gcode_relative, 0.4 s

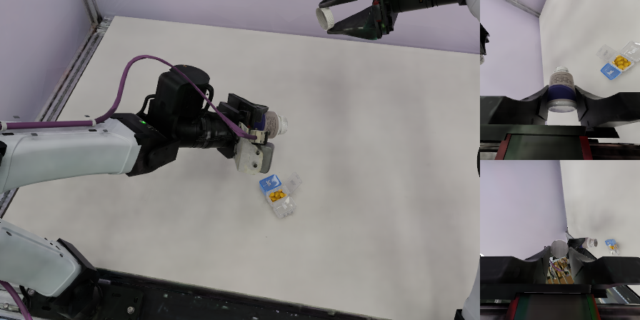R 448 -44 301, 20 88 -43, -17 -40 -90, 39. L 326 51 148, 43 -81 -40, -61 6 -79, 50. Camera -112 8 699, 54 10 -84, 17 -99 -1

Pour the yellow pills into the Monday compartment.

T1 G91 G1 X0.0 Y0.0 Z0.0 A0.0 B0.0 C0.0 S0.0
T2 G91 G1 X43.5 Y7.9 Z27.2 A-12.2 B9.3 C-0.2 S7.0
